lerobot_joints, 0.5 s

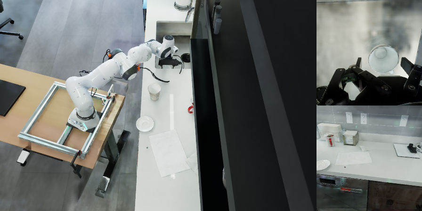R joints 51 67 18 -59 -21 124 -36, 371 675 -131, 0 -1 -100, -97 -26 0, 88. Camera 758 -748 1570, -17 52 -84, 95 31 0
{"j1.pos": 50.7, "j2.pos": 67.1, "j3.pos": 17.8, "j4.pos": -58.7, "j5.pos": -20.6, "j6.pos": 124.1, "j7.pos": -36.5, "grip.pos": 100}

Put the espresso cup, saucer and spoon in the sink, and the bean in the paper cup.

{"j1.pos": 50.0, "j2.pos": 63.8, "j3.pos": 18.2, "j4.pos": -61.1, "j5.pos": -20.2, "j6.pos": 123.0, "j7.pos": -36.5, "grip.pos": 100}
